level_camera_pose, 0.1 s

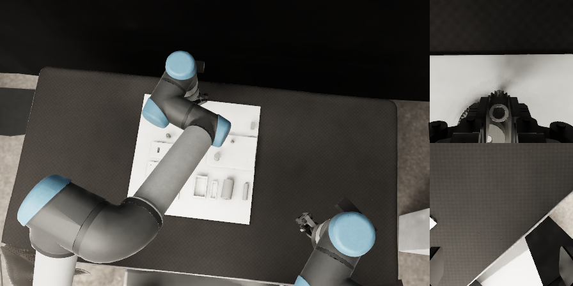R 237 1065 45, 1 100 -2, 65 -2 -76, 85. L -89 1319 485, 0 100 0, 99 0 -13, 15. Camera 1381, 0 97 26, 100 0 0
R559766261501600498565498424085 L478830371500600500599500487015

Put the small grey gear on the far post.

L478830371500600500599500487000
